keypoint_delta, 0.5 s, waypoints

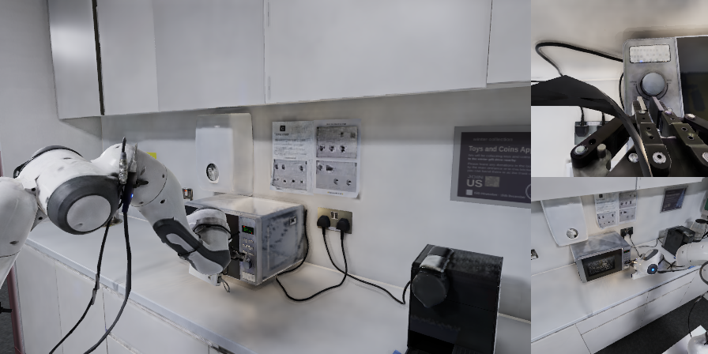R -74 429 1123, 58 49 66, -74 -2 67, 12. Camera 551, 0 13 99, 100 1 0

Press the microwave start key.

R432464446561496428482497534
